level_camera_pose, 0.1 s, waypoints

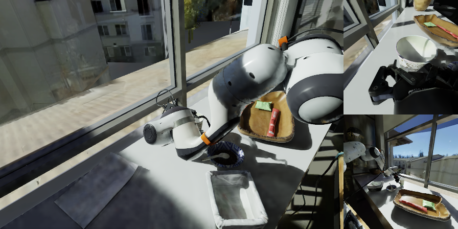R 67 598 745, 49 52 69, 82 0 -58, 88. Camera 645, -4 56 83, 100 7 0
R517649436549552569582500442088

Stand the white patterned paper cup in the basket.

R518649436549553569581500442088
